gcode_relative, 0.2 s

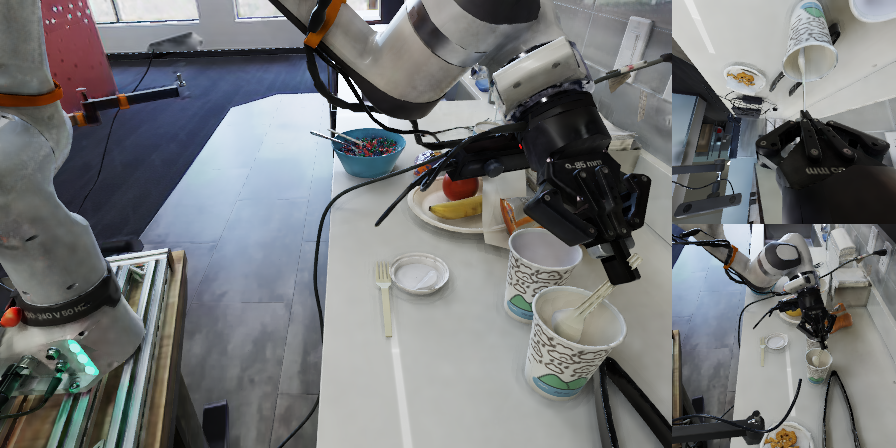R 600 -315 196, 4 -78 -63, 100 6 -2, 3. Camera 292 -540 446, 17 82 -55, 97 -23 -4

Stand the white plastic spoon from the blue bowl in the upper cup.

G91 G1 X-0.2 Y1.4 Z-15.6 A0.0 B0.0 C0.0 S0.0
